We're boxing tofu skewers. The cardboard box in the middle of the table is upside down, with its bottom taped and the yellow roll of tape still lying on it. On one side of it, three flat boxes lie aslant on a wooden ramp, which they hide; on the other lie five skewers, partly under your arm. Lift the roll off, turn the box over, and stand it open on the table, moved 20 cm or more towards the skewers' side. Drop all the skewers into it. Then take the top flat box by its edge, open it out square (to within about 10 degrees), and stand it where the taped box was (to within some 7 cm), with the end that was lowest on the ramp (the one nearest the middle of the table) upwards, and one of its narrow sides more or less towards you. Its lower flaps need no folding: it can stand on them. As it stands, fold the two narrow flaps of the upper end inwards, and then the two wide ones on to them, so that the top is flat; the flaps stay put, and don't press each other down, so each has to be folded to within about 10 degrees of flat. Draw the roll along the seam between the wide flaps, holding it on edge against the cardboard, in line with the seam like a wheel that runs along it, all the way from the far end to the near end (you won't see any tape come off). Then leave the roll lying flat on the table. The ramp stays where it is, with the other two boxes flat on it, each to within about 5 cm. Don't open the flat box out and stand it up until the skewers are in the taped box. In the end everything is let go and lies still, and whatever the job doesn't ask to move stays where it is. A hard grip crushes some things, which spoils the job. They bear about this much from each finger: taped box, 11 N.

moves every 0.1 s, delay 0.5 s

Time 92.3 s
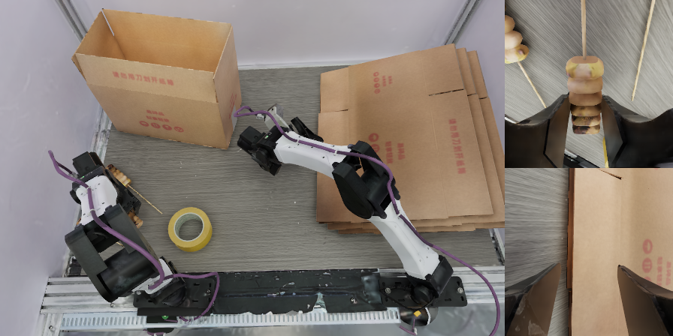C562 R535728391558542570563423494063 L405735339478596519565500576031

L503430513517517514490
L505433526516516512490
L506436536516514511490
L507439549515513510490
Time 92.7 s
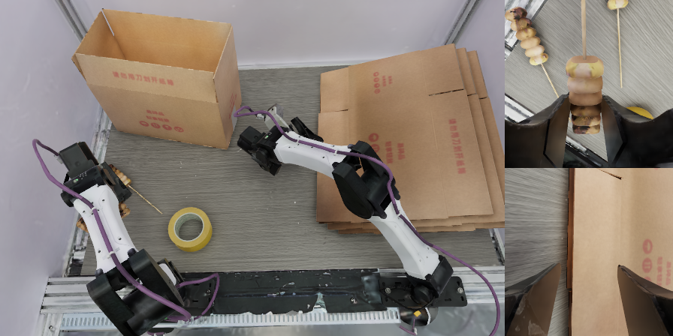C562 R535728391558542570563423494063 L404711341466585539574499567031

L509443557514513508490
L507441563515511508490
L505438565517509509490
L505435565519507509490
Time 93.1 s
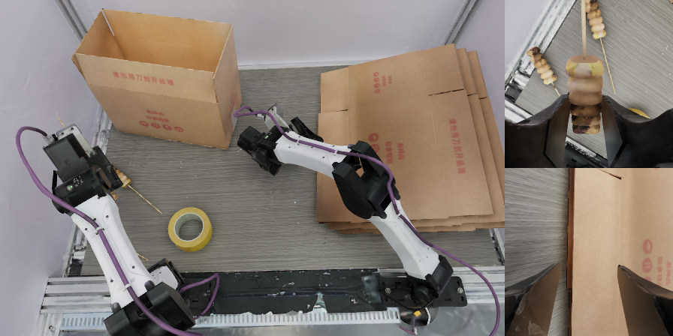C562 R535728391558542570563423494063 L404690345461572557583500556031

L504433563520507509490
L504434565521506508490
L506435566521506507490
L508444561518505506490
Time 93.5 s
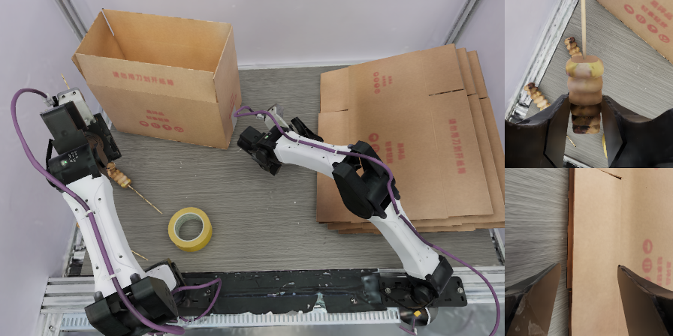C562 R535728391558542570563423494063 L407678358465565567589500545031

L509451556517504505490
L509457550515503504490
L506465536513502503490
L507465537513502503490
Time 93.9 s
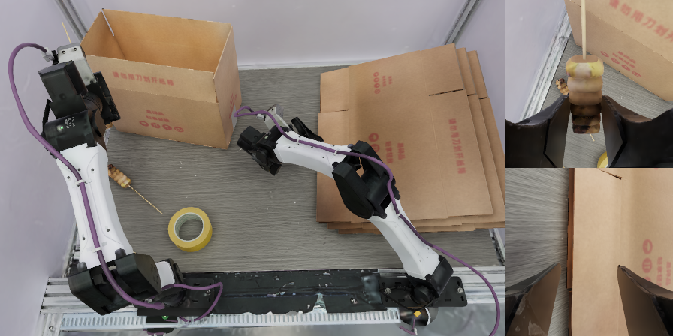C562 R535728391558542570563423494063 L409661378469552580594501535031

L508465539513502503490
L511462546515503503490
L510467539513503502490
L510475539512502502490
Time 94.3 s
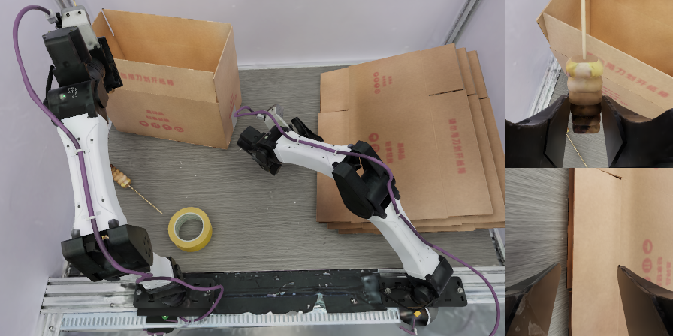C562 R535728391558542570563423494063 L412651394473543586595501530031

L510478540512502502490
L513477548513503502490
L514484552513503502490
L514488552513502502490
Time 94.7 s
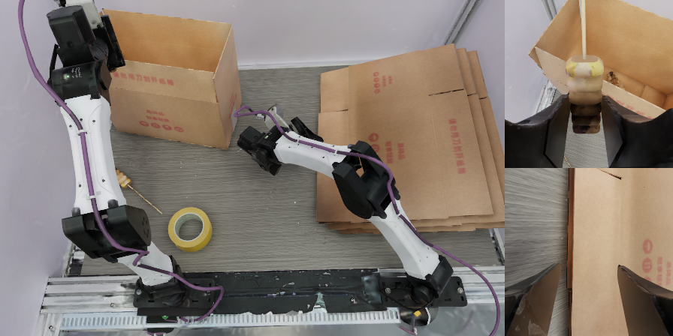C562 R535728391558542570563423494063 L413646405474537589596502527031

L513491548512502501490
L512487542512501501490
L510481537513501501490
L508478524512500501521
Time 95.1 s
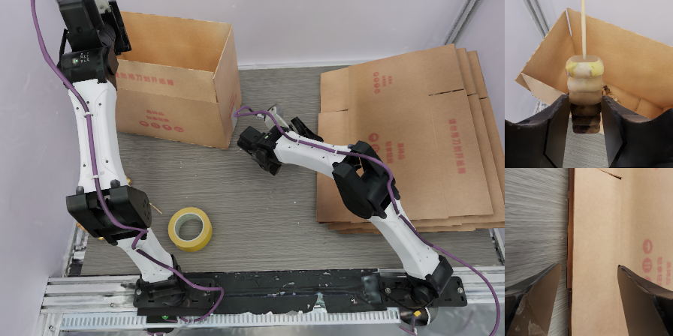C562 R535728391558542570563423494063 L416645417477533591597502524031

L506475514511500501521
L505475507510500501519
L505475506510500500500
L505477505509500500500
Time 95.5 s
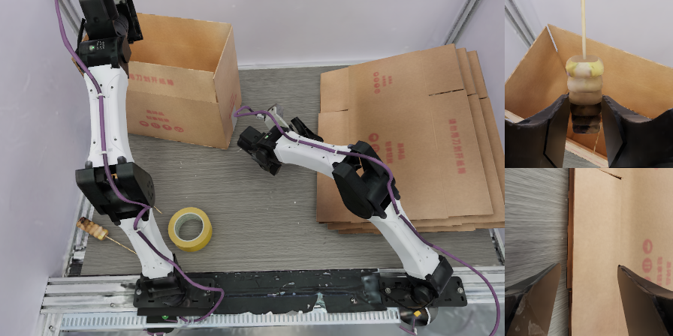C562 R535728391558542570563423494063 L418650429479531593598502521031

L505479505509500500500
L505481504508500500500
L502485495506500500500
L499490485503499500500
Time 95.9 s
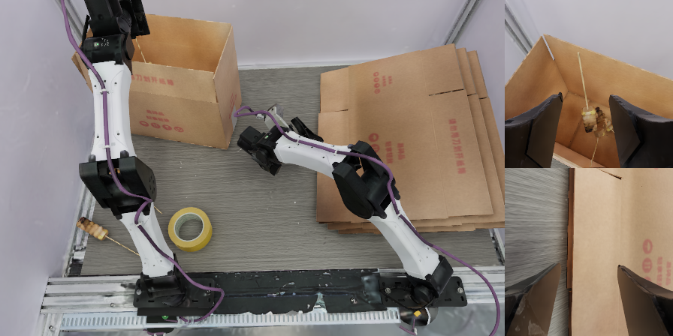C562 R535728391558542570563423494063 L419650433479529594598502521051

L494495468
L491495454
L490489450
L486484448504499500500
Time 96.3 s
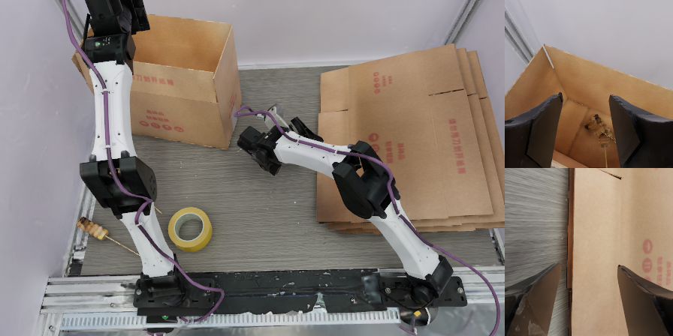C562 R535728391558542570563423494063 L420646435480523595598501521051

L485488450503500500500
L487500452
L487514456496499499500
L486525460494497498500
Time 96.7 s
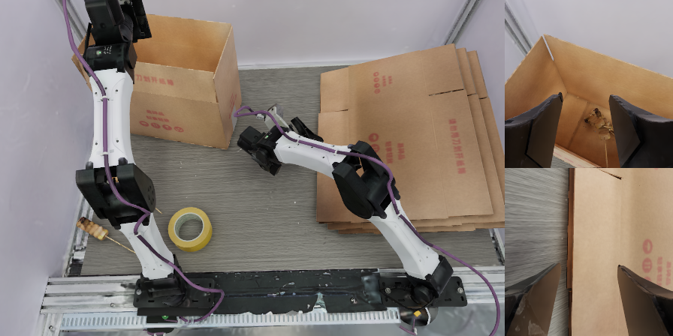C562 R535728391558542570563423494063 L420648428479524595598501521051

L488529467492497498500
L487537473490495497500
L486543477489493497500
L484552477486490496500
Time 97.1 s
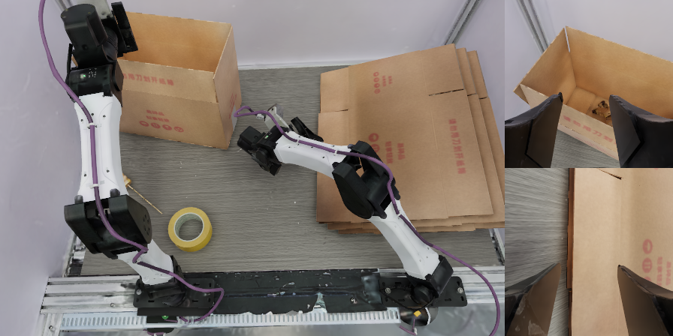C562 R535728391558542570563423494063 L415643413477520595597500524051

L487542481489492496500
L484540480489490495500
L483542477488489495500
L481551474486487494500
